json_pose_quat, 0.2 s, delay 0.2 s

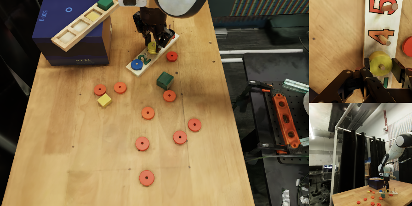R 574 -133 36, 0 0 -100, -81 59 0, 36. Camera 545 335 554, 2 -45 -89, -100 -6 0
{"arm": {"position": [0.574, -0.133, 0.036], "rotation": [0.001, 0.452, -0.892, -0.001], "gripper": 0.036}}

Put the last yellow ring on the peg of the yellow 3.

{"arm": {"position": [0.575, -0.133, 0.035], "rotation": [-0.001, 0.454, -0.891, -0.001], "gripper": 0.007}}
